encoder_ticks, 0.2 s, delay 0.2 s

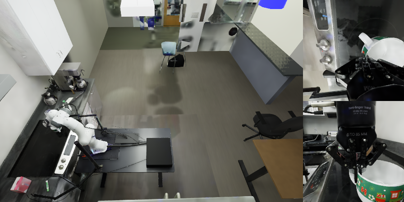R joints -5 25 -22 -119 16 143 51, 533 -272 93, 3 -1 -100, 100 1 3, 5. Camera -718 854 1877, -1 -66 -75, -100 1 0
1992,2330,1792,700,2225,3675,2630,5

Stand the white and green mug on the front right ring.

1977,2347,1813,689,2258,3718,2600,0
